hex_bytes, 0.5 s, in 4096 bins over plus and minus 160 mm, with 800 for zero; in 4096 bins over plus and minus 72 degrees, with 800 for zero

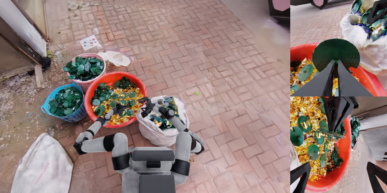R -31 1113 524, -82 43 37, -28 -87 40, 89. L -141 1172 535, 86 21 46, 42 20 -88, 6. Camera 1755, 0 88 47, 100 -1 0

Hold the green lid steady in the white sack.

800800800800800800033A008F698388F932789F76
